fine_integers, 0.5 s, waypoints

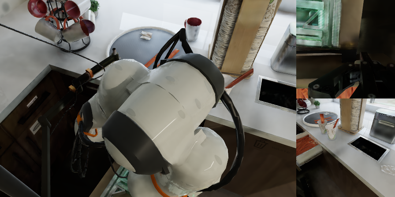R 87 297 -38, -12 -2 -99, -6 100 -1, 0. Camera -232 -59 855, 54 32 -78, 49 -87 -1
8664,29662,-3772,927,-30184,177,0

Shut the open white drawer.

8254,31176,-5144,738,-30139,-2,11
